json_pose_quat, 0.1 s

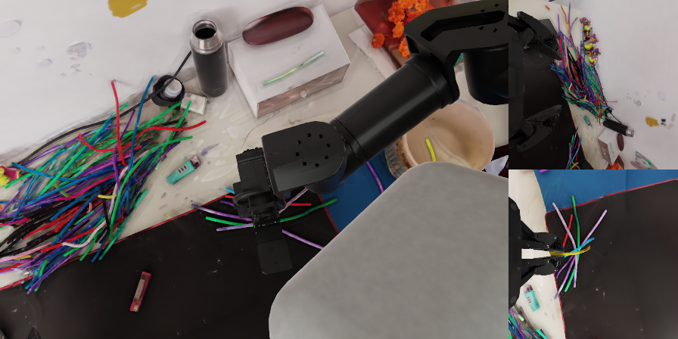R 277 4 68, 0 0 -100, 24 97 0, 5. L 266 444 216, 74 -31 -60, -37 -93 1, 92. Camera 160 70 905, 23 -11 -97, -44 -90 0
{"right": {"position": [0.277, 0.004, 0.068], "rotation": [0.002, -0.120, -0.993, 0.000], "gripper": 0.005}, "left": {"position": [0.266, 0.444, 0.216], "rotation": [0.090, 0.878, -0.168, 0.439], "gripper": 0.092}}

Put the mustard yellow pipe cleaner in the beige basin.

{"right": {"position": [0.279, 0.004, 0.078], "rotation": [0.000, -0.121, -0.993, -0.001], "gripper": 0.001}}
